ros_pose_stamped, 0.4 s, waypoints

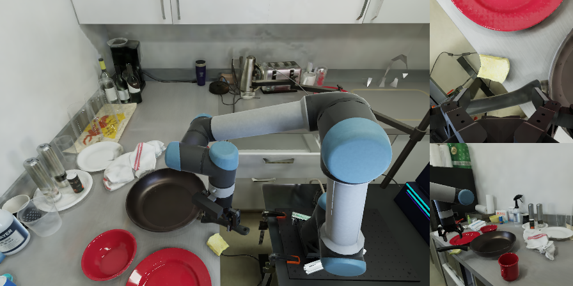R 408 61 114, 5 4 -100, 81 -58 2, 85. Camera 408 510 801, 2 -78 -62, -100 -2 0
pose: {position: {x: 0.4076, y: 0.0609, z: 0.1137}, orientation: {x: -0.889, y: -0.456, z: -0.031, w: 0.004}}
gripper: {position: 0.0848}

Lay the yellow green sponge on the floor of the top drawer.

pose: {position: {x: 0.4111, y: 0.0917, z: 0.0181}, orientation: {x: -0.878, y: -0.476, z: -0.046, w: 0.025}}
gripper: {position: 0.0849}
